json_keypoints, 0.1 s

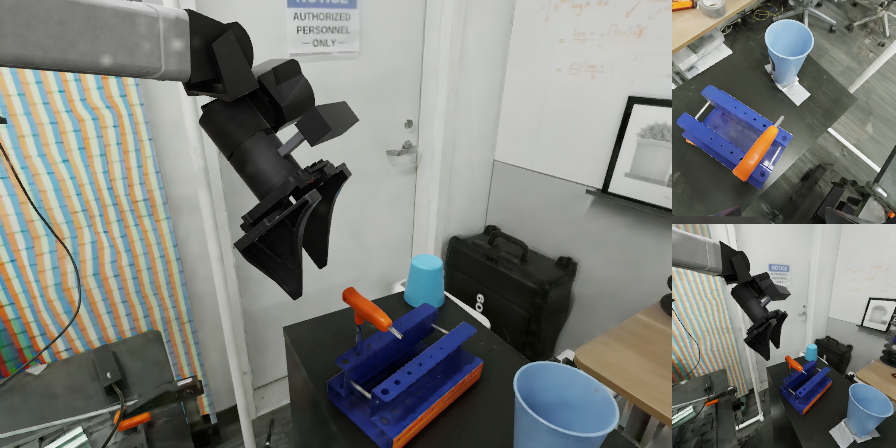R 357 44 220, 39 -51 -77, -72 -69 8, 74. Camera 209 -319 455, 42 81 -41, 88 -47 -3
{"arm": {"points": [309.8, 104.4, 312.5, 390.8, 76.0, 216.4, 323.2, 11.5, 224.2]}}

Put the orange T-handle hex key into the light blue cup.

{"arm": {"points": [329.4, 133.4, 287.9, 414.0, 77.0, 208.8, 334.4, 27.8, 214.2]}}
